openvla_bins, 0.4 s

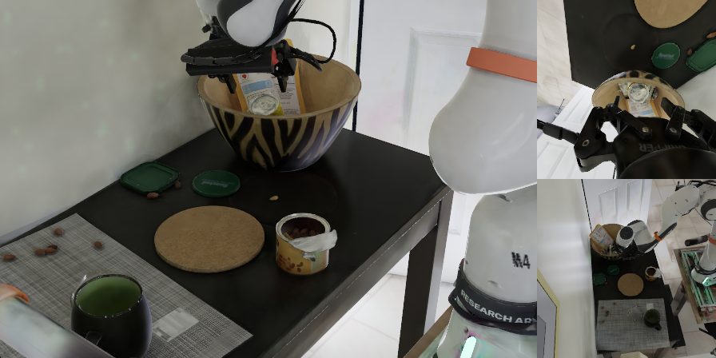R -16 -155 1349, 23 57 79, -96 -1 29, 88. Camera 756, 0 -86 -52

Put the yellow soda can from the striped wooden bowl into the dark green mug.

134 145 150 129 127 130 255
